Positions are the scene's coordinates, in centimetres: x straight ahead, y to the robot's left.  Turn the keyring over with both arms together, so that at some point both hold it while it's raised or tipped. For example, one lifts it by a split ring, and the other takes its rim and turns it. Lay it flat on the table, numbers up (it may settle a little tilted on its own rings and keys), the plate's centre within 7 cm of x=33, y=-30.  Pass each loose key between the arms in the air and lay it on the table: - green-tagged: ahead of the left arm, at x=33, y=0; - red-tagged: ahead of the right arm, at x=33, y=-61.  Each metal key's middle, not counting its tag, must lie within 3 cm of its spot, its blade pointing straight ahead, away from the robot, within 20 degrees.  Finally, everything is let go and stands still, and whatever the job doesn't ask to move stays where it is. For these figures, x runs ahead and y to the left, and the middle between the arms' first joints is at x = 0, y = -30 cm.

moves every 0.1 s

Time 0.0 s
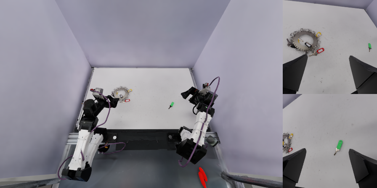C559 R586685359485548587585551486095 L447676350541520589589467467094

L499506505492497498495
L498513509484495495495
L496522516472490492488
L494522520465485489492
L493519522463481489486
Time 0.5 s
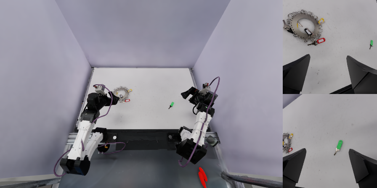C559 R586685359485548587585551486095 L447686355536545582588454487081

L491521523461477490491
L490525523461475492486
L490527523461473494492
L489529524461471496487
L489530526461470499492
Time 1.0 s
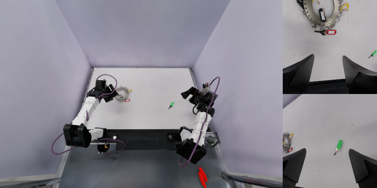C559 R586685359485548587585551486095 L444701366520582554581455538062

L488536529461470502489
L487541530461470504494
L485545531464471506494
L484546532466473507500
L484536525474478507500
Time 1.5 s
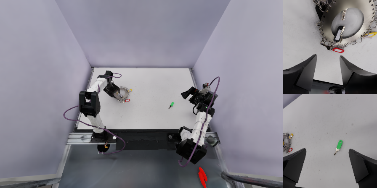C559 R586685359485548587585551486095 L441722382505599513564487576053

L486525518480482506500
L489508504488488505500
L492494499493493504500
L494489496497496503500
L494489497498497502500
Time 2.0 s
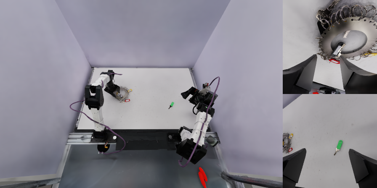C559 R586685359485548587585551486095 L440728386501600501556499583053

L495491497498498502500
L495491497499498502500
L495492498
L496495499
L498495500
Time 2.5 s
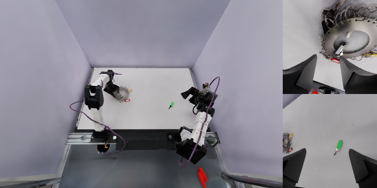C559 R586685359485548587585551486095 L439727385499600499554501584053

L499496501
L501496502
L501497501
L501497501
L501497501
L501497501
L501497501
L501497501
L501498501
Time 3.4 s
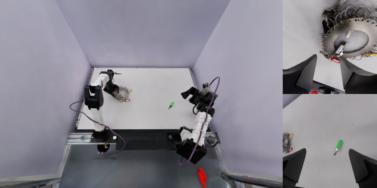C559 R586685359485548587585551486095 L438726385499600499554501584053

hold
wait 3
L501510501500501499500
L502519502501502499500
L502527500500502499500
L502534496498502499500
